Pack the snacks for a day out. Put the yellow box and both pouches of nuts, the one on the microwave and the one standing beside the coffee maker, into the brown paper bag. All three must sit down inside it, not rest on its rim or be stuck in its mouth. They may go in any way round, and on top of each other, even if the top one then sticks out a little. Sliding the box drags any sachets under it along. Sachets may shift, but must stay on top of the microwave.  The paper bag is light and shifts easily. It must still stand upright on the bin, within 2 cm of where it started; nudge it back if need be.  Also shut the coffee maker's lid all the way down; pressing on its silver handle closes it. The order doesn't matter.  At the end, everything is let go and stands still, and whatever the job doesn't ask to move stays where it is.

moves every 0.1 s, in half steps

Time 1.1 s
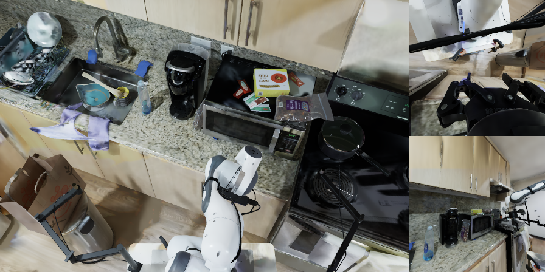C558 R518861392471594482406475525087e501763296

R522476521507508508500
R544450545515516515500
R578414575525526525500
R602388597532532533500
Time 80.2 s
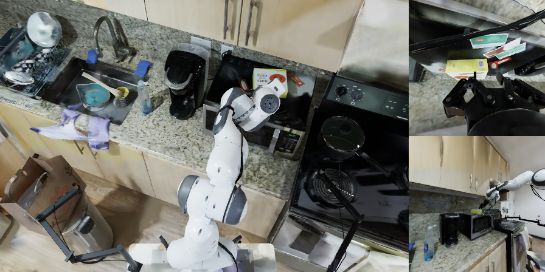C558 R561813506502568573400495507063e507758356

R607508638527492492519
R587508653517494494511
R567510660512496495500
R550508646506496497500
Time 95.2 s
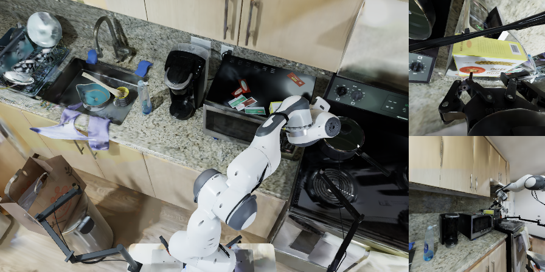C558 R592815481480569569403495476078e517759356

R506452485506516515500
R502458480508518518500
R497460476512520520500
R495462472514522521500
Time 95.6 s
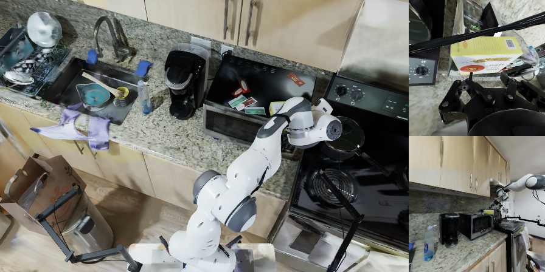C558 R592813479480566572402487485078e516758354

R494462469515526522500
R494462469516528525500
R492462468516528525500
R491462467516528525500
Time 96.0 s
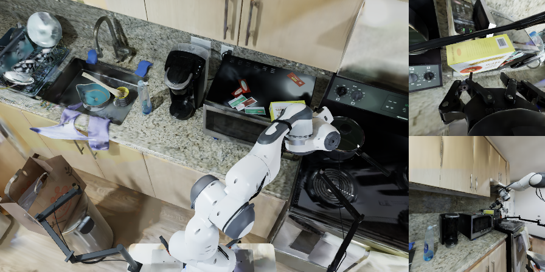C558 R592811477481560578403476495078e514757349

R491464467516528525500
R491464467516528525500
R491464467517528528500
R491464467517528528500
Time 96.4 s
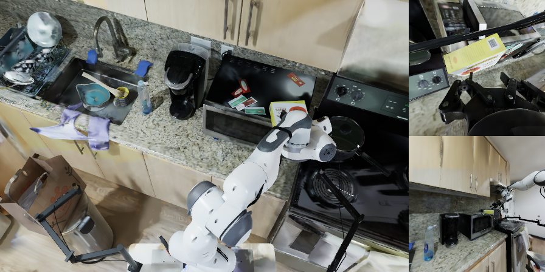C558 R591810473485552584408461508078e512756342

R491466467515528527505
R491468467515528527505
R491470467515526527500
R491470467515526527500
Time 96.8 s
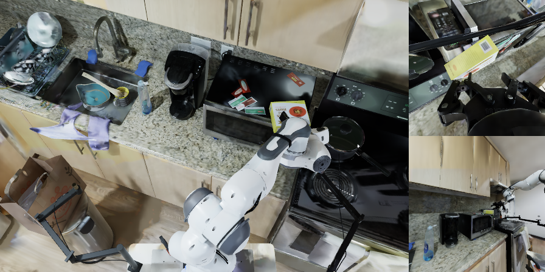C558 R590810469489546588415449516084e510755337

R491474470515526527500
R492480468512528527500
R491480470512526527500
R490480472512526527500
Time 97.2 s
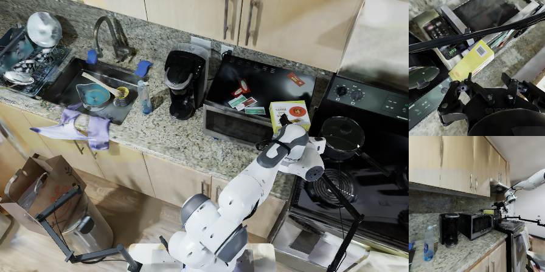C558 R589811465495540591428435525084e507755332

R488480475514526528500
R488482475514526528500
R487484477511526529500
R487484477511526529500
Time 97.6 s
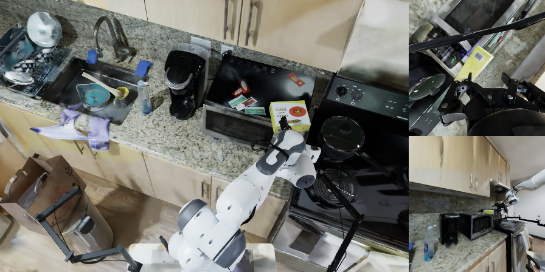C558 R588813462501536593443424530084e506755328

R487484477511524529500
R486484479511524529500
R486486479511524529500
R488486480511524529500
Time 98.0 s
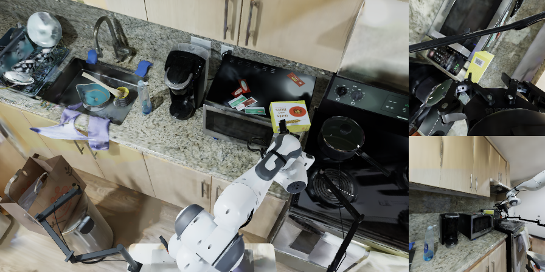C558 R586816460507534594460415534084e504755324

R488486480511524529500
R488486480511524529500
R488486480511524529500
R488484480511524529500
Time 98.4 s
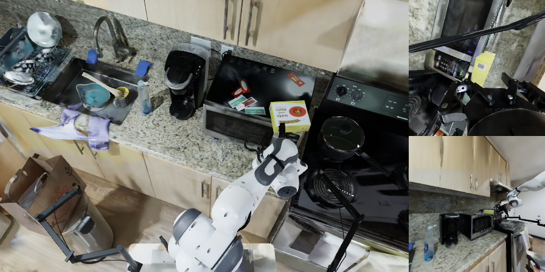C558 R584819458513533594476409535084e504755322

R488484480510524528500
R489482483509522525500
R491480484509518521500
R492478486510516519500
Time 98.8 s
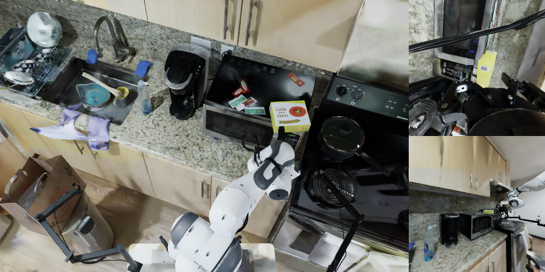C558 R582822455518533593493406535084e502755320

R497474489508512514500
R499474490508512514500
R499474490508514514500
R498472492509512512500
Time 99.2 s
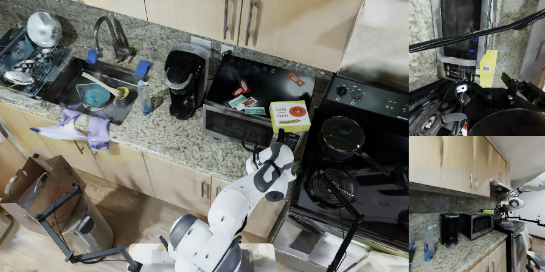C558 R581824453521533592505406533084e502755318

R498470495508508507500
R501466498505504503500
R504464500506504501500
R504464500505502498500
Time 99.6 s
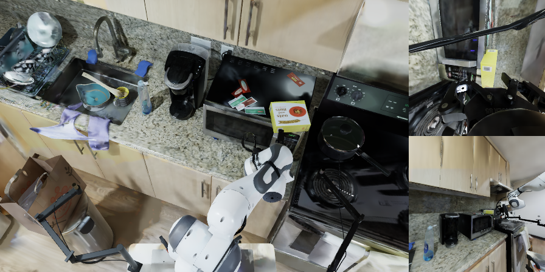C558 R580824453522533592508406532084e501756317

R504464500
R506468501
R506474501
R505486503
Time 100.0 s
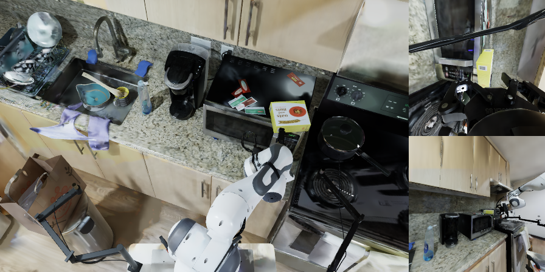C558 R580820452523531592508405530084e501756316

R505496503
R504502505
R503504504
R503506504
R503506504
R504506502
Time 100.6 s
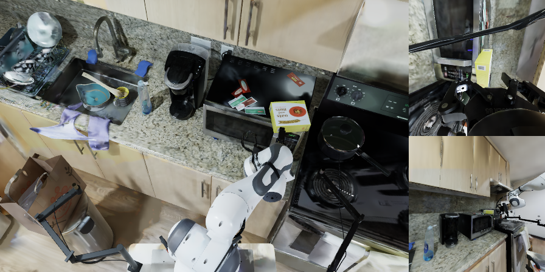C558 R580819453523530592507405530084e501756315

R504504502
R504502502
hold
hold
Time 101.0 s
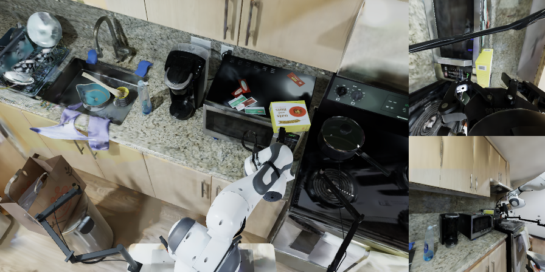C558 R581820453523531592507405530084e501756316

hold
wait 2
R505506521504500500500
R510512544507500499500
R514518567511500497500
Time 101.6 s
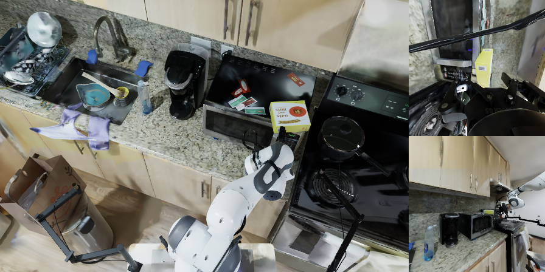C558 R581820455523530593509405528084e502755319

R518522583513498493500
R524526586513498493500
R529524584514500492500
R528516566511500492500
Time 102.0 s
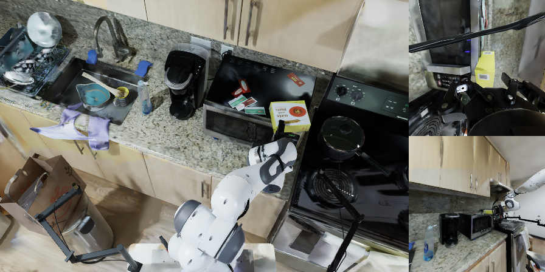C558 R582824466523525594509403524084e505754330

R524508547509500491500
R519496528509500491490
R515486515512502491490
R511478506514502492475
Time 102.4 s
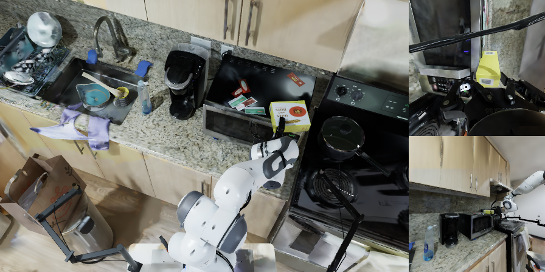C558 R584826471523523595508403522072e507754336

R508476502515500490482
R507476499515500490466
R507476499515500490475
R505468496512498491467
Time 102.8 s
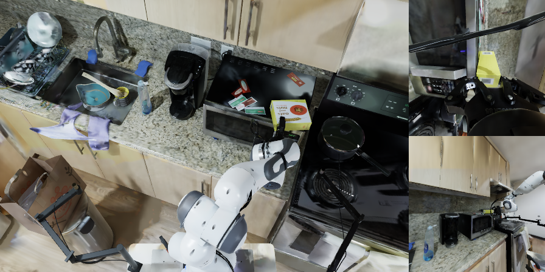C558 R584823472524519595507402518050e507754336

R502462492509496491471
R501434487502492492460
R499408481496486491460
R498396478494486494460
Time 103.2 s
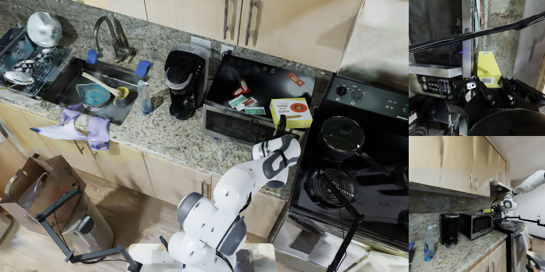C558 R584818472520520596503402520047e506754334

R497390476494486494460
R494414481498492495460
R490444485502494496490
R490470490
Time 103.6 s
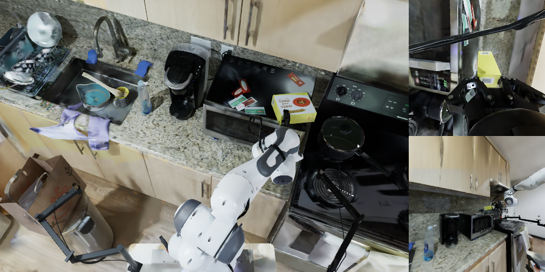C558 R585808470517522596501402522047e504754329

R490484492
R492488493
R492488493
R492488493
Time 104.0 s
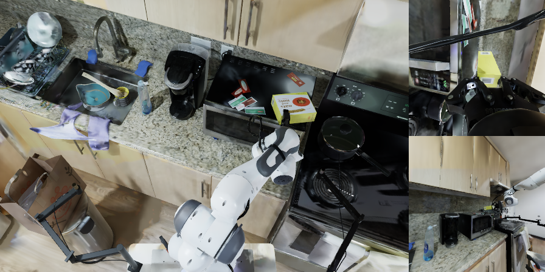C558 R585807470516522596500403522047e504754329

R492488493
R492490493
R494494494
R495498497
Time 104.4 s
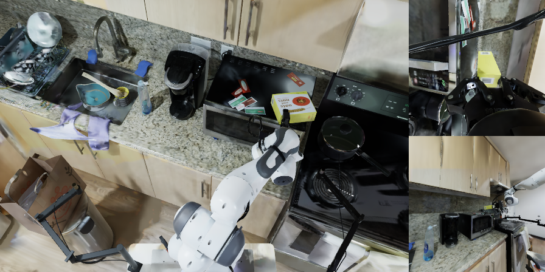C558 R584805469516521596500402521047e504754327

hold
hold
hold
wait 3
R464498516497490501490
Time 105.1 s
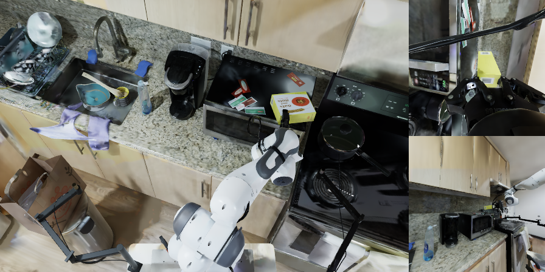C558 R583806469515521597500402521047e504754327

R427496529497480501490
R376494546496468500490
R340490554494458499490
R317486555492454498490
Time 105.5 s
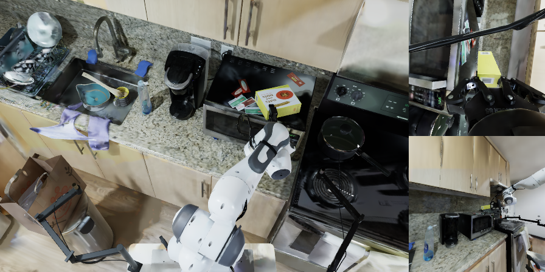C558 R566805476499524597496403523046e504754326

R310484551492452498490
R311482545490452497490
R314482539490452497490
R314482535489454496490
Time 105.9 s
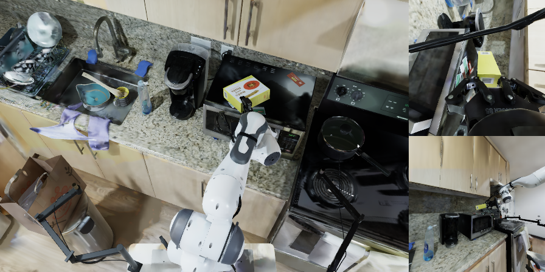C558 R536803484473529592487404526046e503755325

R317482534489454496490
R317478534488456493490
R317476534488456493490
R318476532487458491490
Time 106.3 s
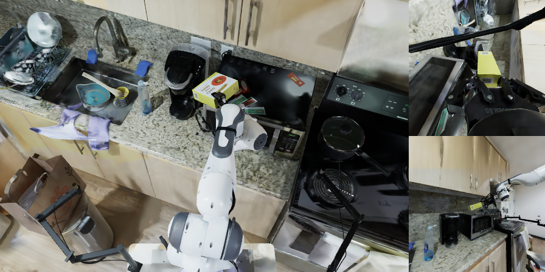C558 R510802486455535582478407528046e502754326

R319478535487458491490
R320482533485458490490
R318486532483460489490
R317490530483462486490
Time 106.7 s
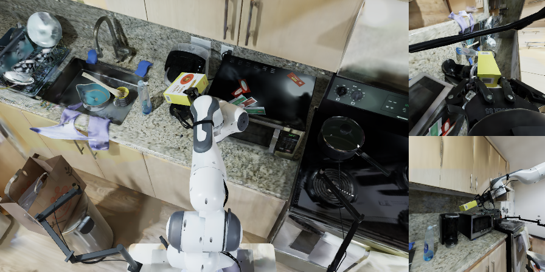C558 R477799487438546564464411529046e501754330

R315494529483464486490
R314496523484464484490
R314500519484466484490
R312502513485468482490
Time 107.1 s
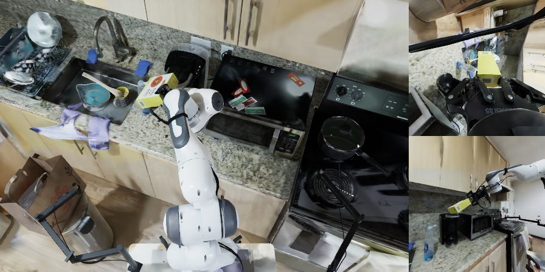C558 R449800485432557546450418528046e499754337

R313504509485470482490
R310504501486472481490
R310504496487472482490
R310504489490474481490
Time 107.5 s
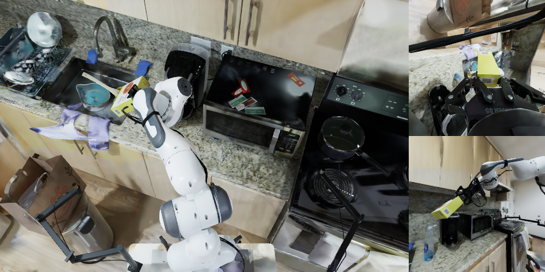C558 R421801480434568531436427525046e494755345

R310506485492476482490
R312506477493480480490
R311508469494482481490
R313508459497484480490
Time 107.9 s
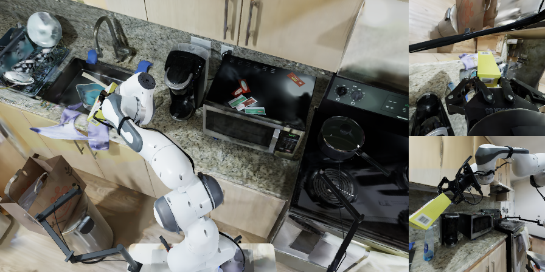C558 R394804472441577521425437519046e489757352

R314508453499484481490
R317510443501486482490
R320512438502488483490
R325516431504490484490
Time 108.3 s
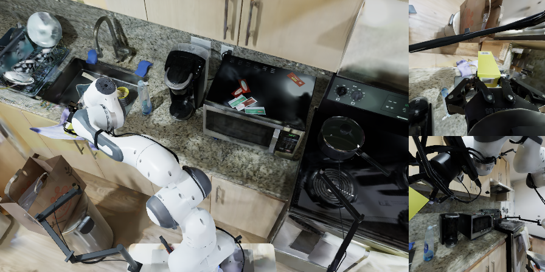C558 R371806461448583519417446513046e482760357

R330518427506492485490
R340524426507494488490
R349528426507494488490
R362534427506496489490
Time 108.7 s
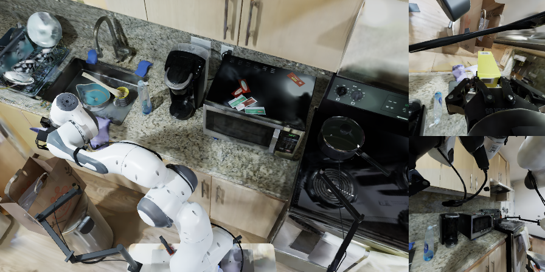C558 R347811445457588522411455506046e472764360

R369540426508498490490
R379546429508498490490
R388552429505500491490e427548524
R400558433505500491490e431548521
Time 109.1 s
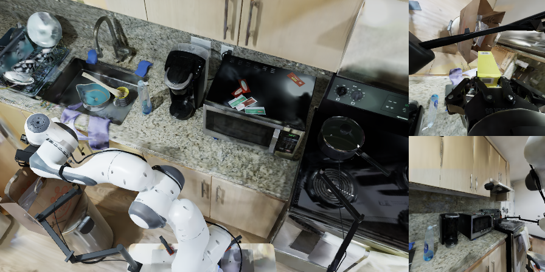C558 R332818432463589526408461503046e463768361

R407560437502502492490
R414562441501502494490
R418560441498502495490
R424560442497504496490
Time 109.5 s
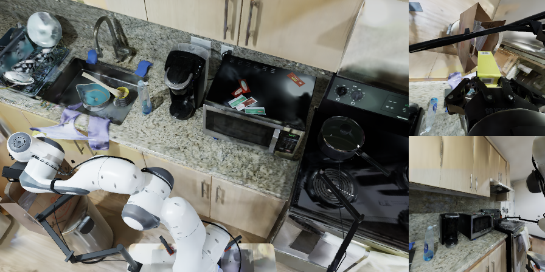C558 R322828421468590529406466504046e456773361

R430560445496504495490
R438556455496504495490
R444552460495504497490
R458534477
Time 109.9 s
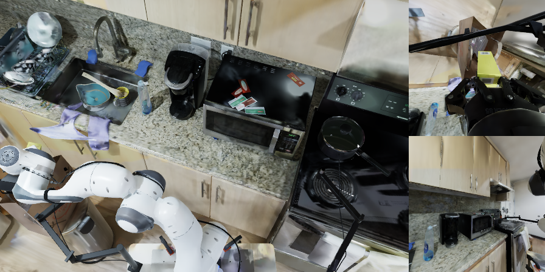C558 R315836413471591528405468506046e450777361

R469518490
R478506502
R484500505
R485500503
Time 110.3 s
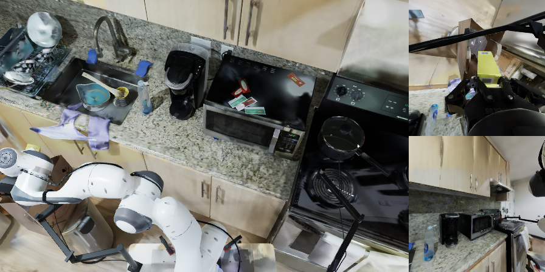C558 R314837413471592528405468507046e448778361

R484502500
R485504499
R488506498
R492504498
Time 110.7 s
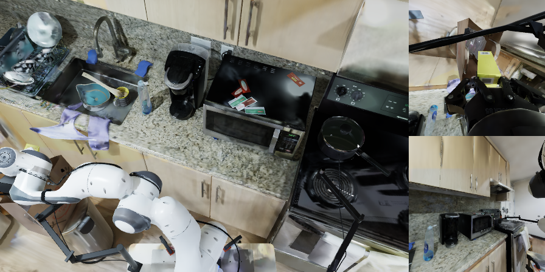C558 R312838413471592528405468507046e447780361

R496502498
hold
R502498496
R504498497
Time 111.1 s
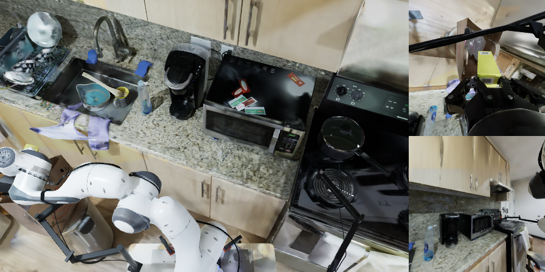C558 R311838413471592528406468507046e446780361

R504498497
R504498497
R504498497
R504498497
R504498497
R504498497
R504498497
R504498497
R504498497
R504500497
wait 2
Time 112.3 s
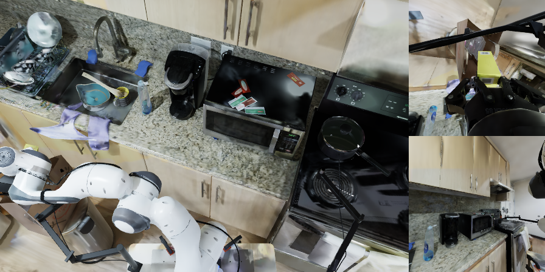C558 R312838413471592527406468507046e446780361

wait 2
R493530492496506498490
R485556482490512497490
R473576474488518498490
R461588472488524498490
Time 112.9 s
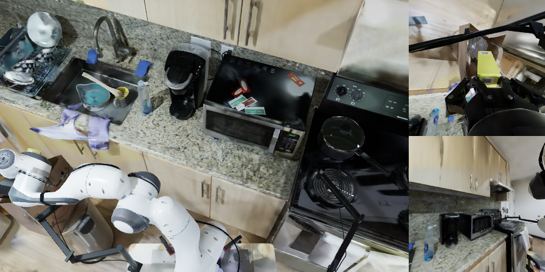C558 R312844410474593524405471511046e445782361

R452588471492526498490
R447582476494526499490
R444572481500526500490
R446566486505526498490
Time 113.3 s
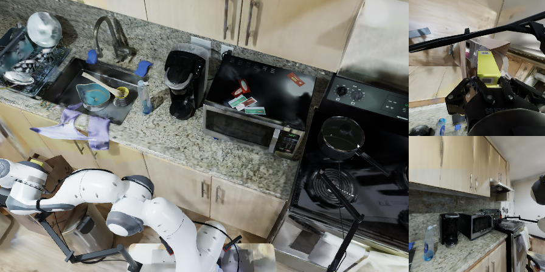C558 R308855404478595522406474520046e440787361

R451564494505522498490
R454564500505520498490
R460556510501514503490
R465550517500510504490
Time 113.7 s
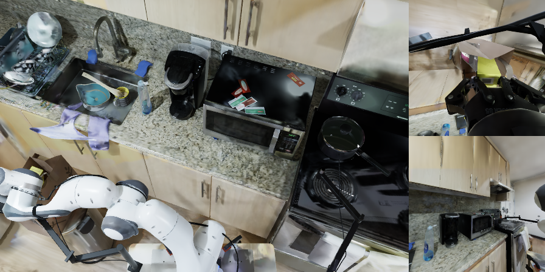C558 R304865401481596521407476526046e434795360

R472532521500508504490
R473518520502506505490
R475508516502506505514
R480508512502506505505
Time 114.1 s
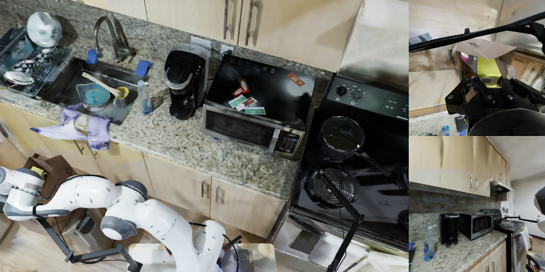C558 R303867402481596521407476527049e433797360

R481508510502506505513
R482508508503506504507
R486504508505506503506
R491498504509506500500
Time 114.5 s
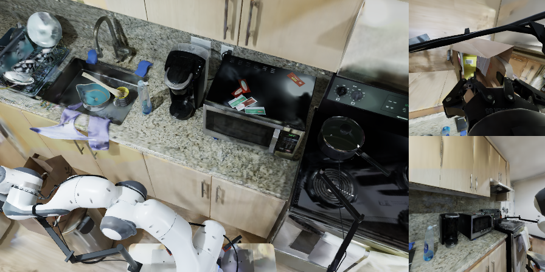C558 R302866403480596521408474529059e432798360

R502470508509500500500
R514442512511496501500
R529420525508490502500
R543406535504484502500
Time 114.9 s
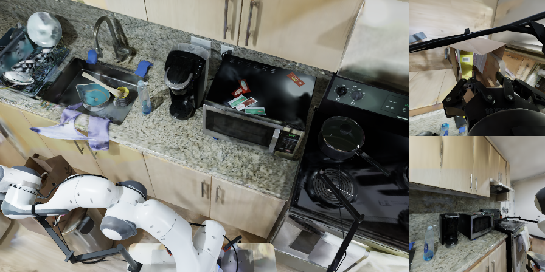C558 R301859405477594524408471527059e433797360

R539404544497490505500
R534412546491498509500
R521412548480510516500
R508408552474516522500
